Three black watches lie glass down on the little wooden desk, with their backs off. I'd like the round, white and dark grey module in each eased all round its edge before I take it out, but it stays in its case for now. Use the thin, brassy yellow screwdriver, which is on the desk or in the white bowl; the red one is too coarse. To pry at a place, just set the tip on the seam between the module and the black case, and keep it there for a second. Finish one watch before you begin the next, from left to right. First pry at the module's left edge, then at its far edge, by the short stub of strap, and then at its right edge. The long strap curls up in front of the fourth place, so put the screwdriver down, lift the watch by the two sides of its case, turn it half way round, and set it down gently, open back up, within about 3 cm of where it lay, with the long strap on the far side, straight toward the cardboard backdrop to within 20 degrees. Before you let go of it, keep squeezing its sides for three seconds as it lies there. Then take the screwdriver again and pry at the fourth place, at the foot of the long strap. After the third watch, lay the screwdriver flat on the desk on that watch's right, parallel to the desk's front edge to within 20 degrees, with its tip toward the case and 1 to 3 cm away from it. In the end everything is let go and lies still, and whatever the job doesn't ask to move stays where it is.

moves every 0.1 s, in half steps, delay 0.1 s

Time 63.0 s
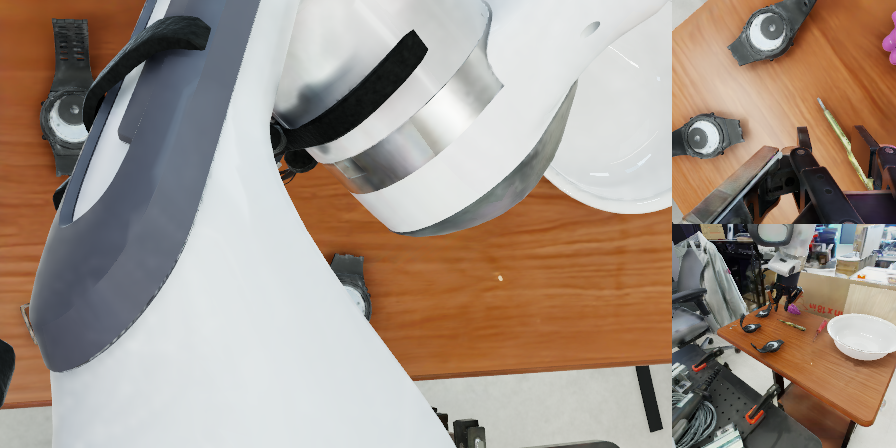C573 R527665291468595498546517587036e507548194

R541502509518452522500
R541504512519454521500
R527504512513466515500
R524504512513470512500
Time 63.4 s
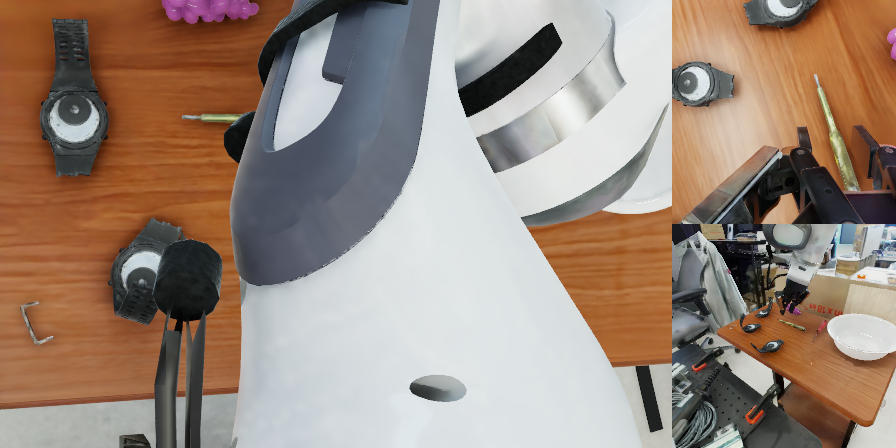C573 R534666291459591498522512597036e515547198

R519506512513472512500
R517506511512474511500
R516506510509480508500
R516508510507484507500
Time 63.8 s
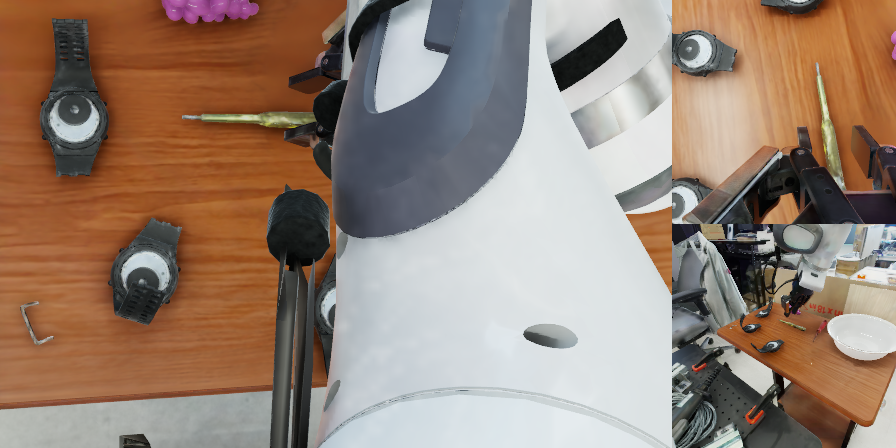C573 R538666292454589498507506600036e519548201

R513510510506486506500
R513514510506486506500
R514518511506488506500
R514518511504488504500
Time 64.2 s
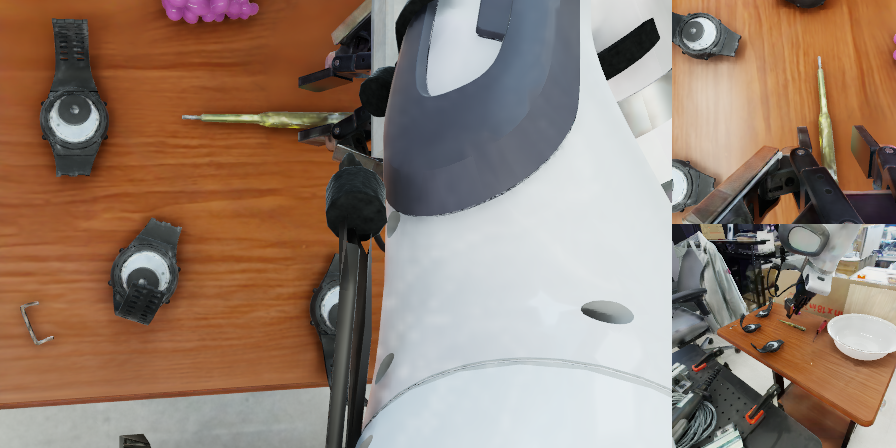C573 R540667292451587498499502600036e522548203

R513518510503492503500
R509516508e519510515
R506514508
R503514508
